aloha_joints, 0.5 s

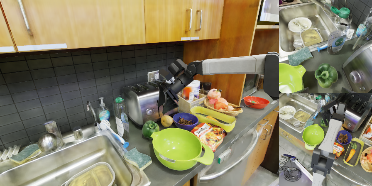R joints 14 132 126 -43 -40 -40, 529 218 167, 33 74 -59, 92 -38 4, 68. Camera 79 613 469, 80 -49 -34, -54 -84 -7
[0.239, 2.309, 2.191, -0.755, -0.693, -0.699, 0.92]

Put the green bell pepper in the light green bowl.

[0.189, 2.491, 2.400, -0.941, -0.789, -0.837, 1.00]
